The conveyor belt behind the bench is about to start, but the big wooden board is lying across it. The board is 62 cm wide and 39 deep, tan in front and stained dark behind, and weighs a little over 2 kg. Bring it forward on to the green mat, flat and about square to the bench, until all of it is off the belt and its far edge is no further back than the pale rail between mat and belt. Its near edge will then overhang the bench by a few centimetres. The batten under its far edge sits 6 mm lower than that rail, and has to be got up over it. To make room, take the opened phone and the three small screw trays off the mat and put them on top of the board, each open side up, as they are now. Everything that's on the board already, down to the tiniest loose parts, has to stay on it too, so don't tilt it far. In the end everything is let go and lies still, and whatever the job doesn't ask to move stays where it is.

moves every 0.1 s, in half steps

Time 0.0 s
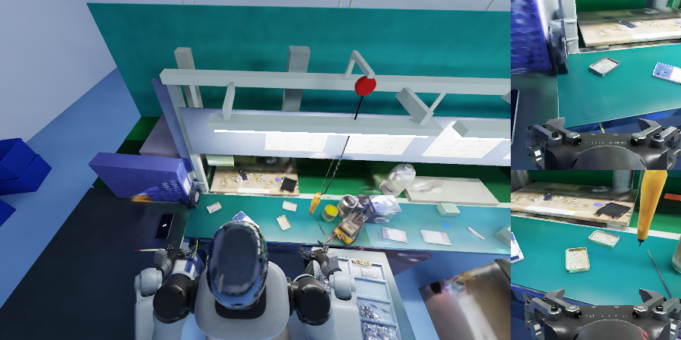C549 R574771355480557579597501524103e569726207 L410774359522559577596500472104e420739216

R496502504 L517504510500512500500
R495502509 L536508520500526500500
R489504513498498500500e535494510 L547512527500534500500e399492532
R488504517e546490513 L551516529498538502500e390488543
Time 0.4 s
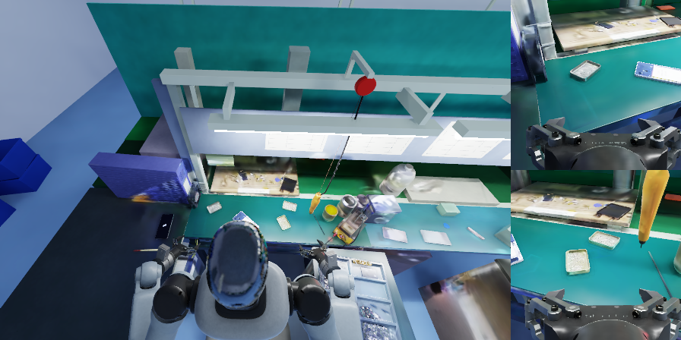C549 R573771357480557580597501524103e572726208 L417774363534559573591500458104e410738219

R482510520496496498500 L553518529498538502500
R480510522 L553516531500538500500
R479508530498496498500 L551516531500538500500
R477510532496494498500e558506538 L551516531498538502500e406490586
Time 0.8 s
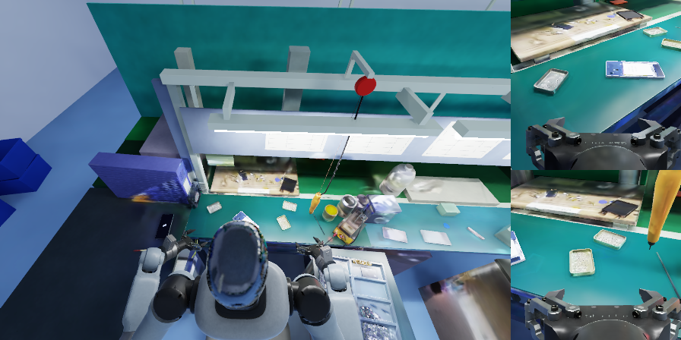C549 R568773363479560577597501526103e579729214 L430777370554560559573501431104e389739235

R476510537496494498500e569500543 L551516531498540502500e411486593
R473512535496494498500 L551516531498540502500
R471512535496496498500 L549516531498538500500
R474510537496496498500e554506553 L551516531500538500500
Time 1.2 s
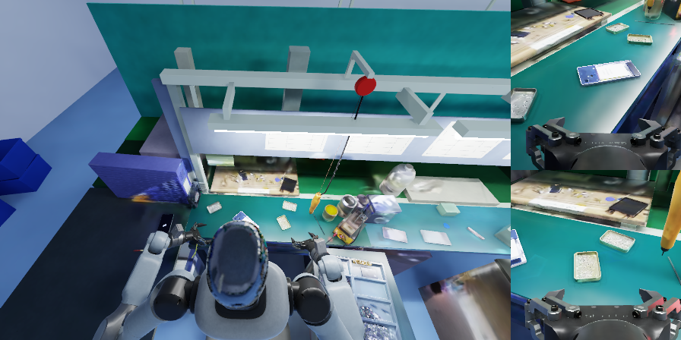C549 R563775370477562575596501529103e590732223 L441780375568561540550501413104e375737256

R474510537498494498500e564496556 L550516533500538500500
R475514535496494496500 L550516533498538502500e472498617
R473516535496496498500 L546516536500538502500e486502620
R474512537498496498500e555494565 L548514535500538502500
